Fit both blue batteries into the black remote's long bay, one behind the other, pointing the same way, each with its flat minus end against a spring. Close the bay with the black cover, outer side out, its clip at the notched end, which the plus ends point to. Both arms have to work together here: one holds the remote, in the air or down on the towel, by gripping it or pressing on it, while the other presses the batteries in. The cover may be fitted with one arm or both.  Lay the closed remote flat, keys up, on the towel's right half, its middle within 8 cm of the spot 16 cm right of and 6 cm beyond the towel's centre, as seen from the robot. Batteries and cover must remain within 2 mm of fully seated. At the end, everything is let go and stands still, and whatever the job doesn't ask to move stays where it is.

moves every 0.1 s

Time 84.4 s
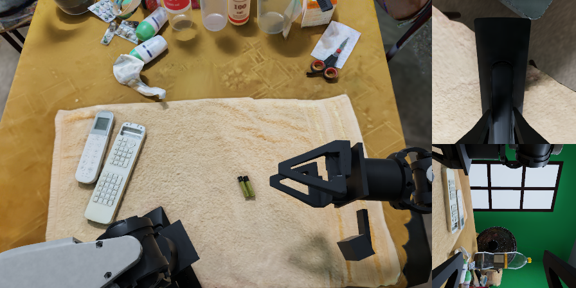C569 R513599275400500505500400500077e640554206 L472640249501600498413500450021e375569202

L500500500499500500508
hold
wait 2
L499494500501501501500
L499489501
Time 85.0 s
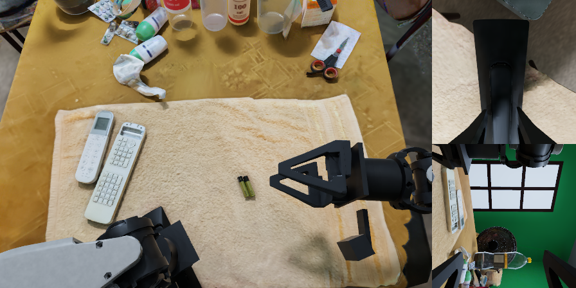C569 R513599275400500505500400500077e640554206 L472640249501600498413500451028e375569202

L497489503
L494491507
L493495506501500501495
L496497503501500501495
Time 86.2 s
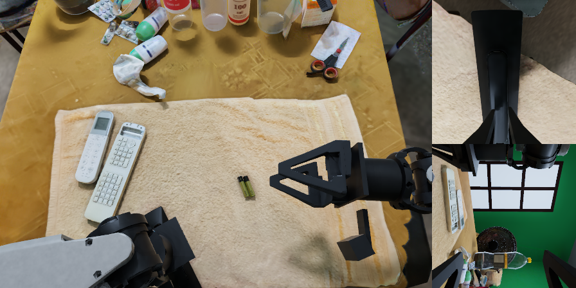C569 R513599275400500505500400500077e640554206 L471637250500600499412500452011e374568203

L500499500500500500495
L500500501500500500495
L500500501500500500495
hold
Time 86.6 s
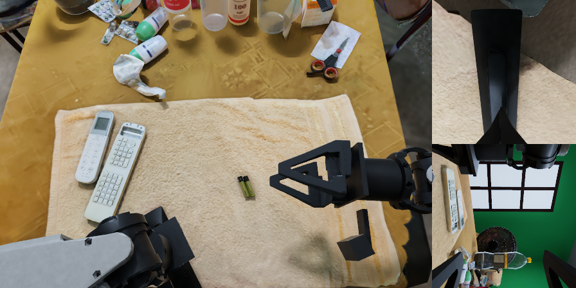C569 R513599275400500505500400500077e640554206 L471637250500600499412500452000e374568203

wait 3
L502504500
L503508500
L502510499
L503511498
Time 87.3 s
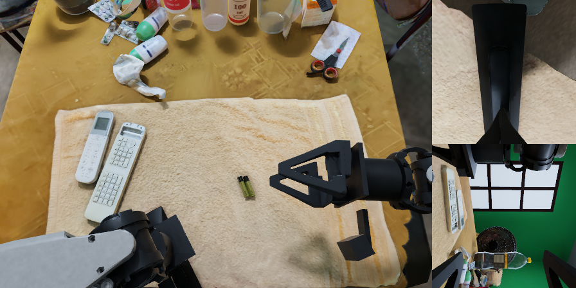C569 R513599275400500505500400500077e640554206 L471638251500600499413500451000e375568203

L503510496e501500503
L502511495e501500502
L502511495
L502513495
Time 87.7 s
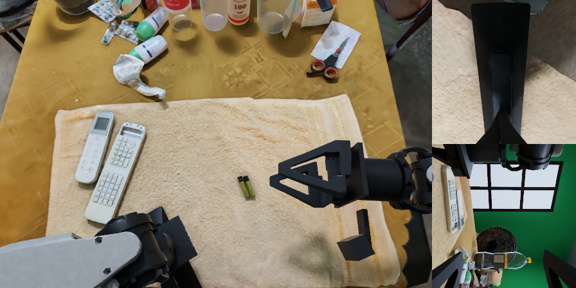C569 R513599275400500505500400500077e640554206 L471640251500600500412500452000e375568204

L502511494
L502510494
L501508494
L502508494
L502508494
L502508494
L502508494
L502508494
L501502495499499500505
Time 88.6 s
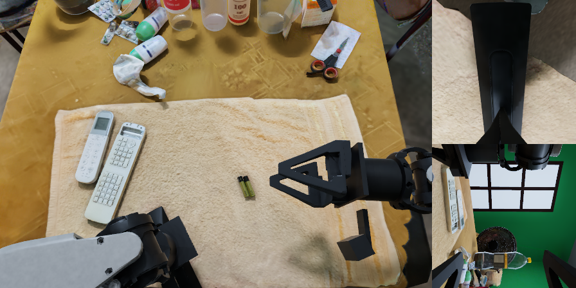C569 R513599275400500505500400500077e640554206 L471640251500600500412500452000e375568204

L502495495499499500505
L502493495499500500512
L502492495499500500512
L502495495500500500528
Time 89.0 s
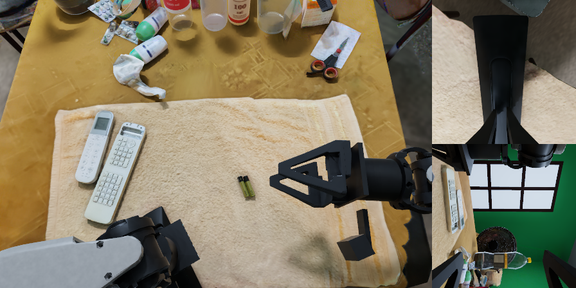C569 R513599275400500505500400500077e640554206 L472639249500600499412500452014e375568204

L502497494500500500522
L502500494500500500532
L502501493500500500521
L502506494500500500519
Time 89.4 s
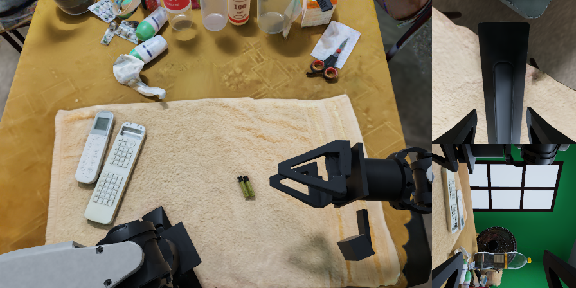C569 R513599275400500505500400500077e640554206 L473638248500600500412500452049e375568204

L502510493500500500510
L502514494499499500506e502501501
L501516495e503502502
L501514498
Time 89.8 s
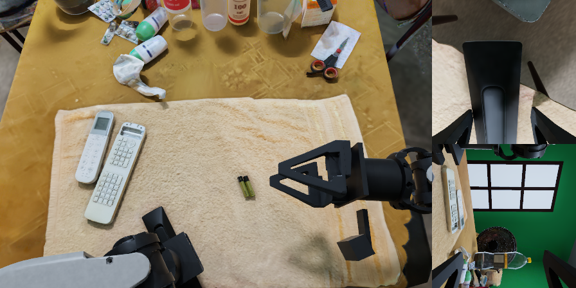C569 R513599275400500505500400500077e640554206 L473643245500600498412499452056e375569203

L503509502
L502506500
L501503499
hold
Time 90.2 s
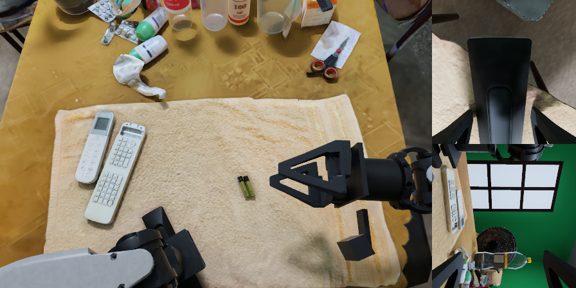C569 R513599275400500505500400500077e640554206 L474644246500600499413500451056e376569204

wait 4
L501502499
L501503500
L500502500500500500494
L500502500500500500494
L500502500500500500488
L499502499500500501488
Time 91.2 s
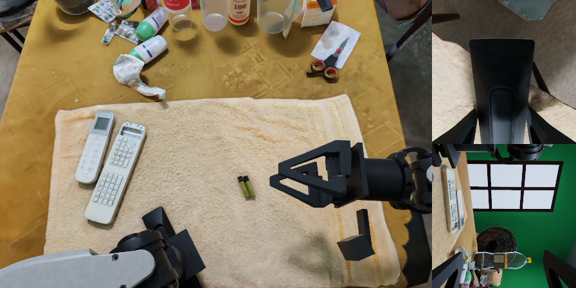C569 R513599275400500505500400500077e640554206 L474645246501600499413500451046e376569204

L499502499500500501488
L499502499500500500488
L499501499500500500494
L499501499500500500494
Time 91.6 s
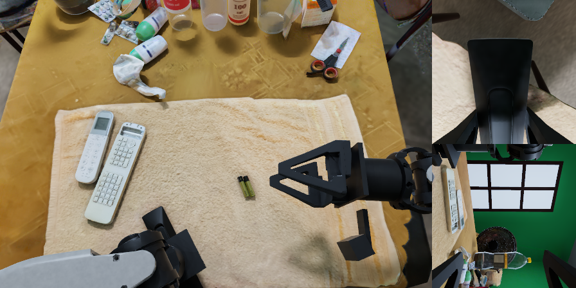C569 R513599275400500505500400500077e640554206 L474645246500600499413500451044e376569204

L500488499500501500494
L500474500500501499504
L503467504502502493500
L506465511505503487500
